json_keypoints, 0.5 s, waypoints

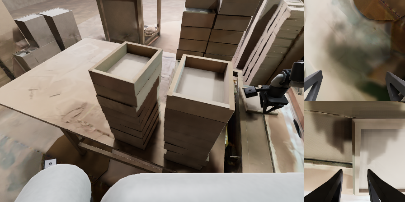R 500 -440 31, -3 -9 -100, 98 -21 -1, 33. L 219 470 -151, 15 50 -85, 37 -83 -43, 89. Base. Camera 63 61 531, 70 0 -72, 0 -100 0
{"right": {"points": [503.4, -429.5, 150.0, 473.7, -434.4, 30.8, 526.0, -445.7, 30.3]}, "left": {"points": [201.9, 409.8, -48.7, 239.5, 425.1, -174.1, 199.3, 515.4, -127.6]}, "base": [0.0, 0.0, 0.000]}

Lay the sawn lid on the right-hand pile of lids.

{"right": {"points": [505.8, -429.6, 136.2, 493.5, -438.8, 16.8, 513.1, -442.9, 16.8]}, "left": {"points": [200.8, 409.2, -49.5, 239.4, 424.8, -174.6, 199.8, 515.2, -127.8]}, "base": [0.0, 0.0, 0.001]}
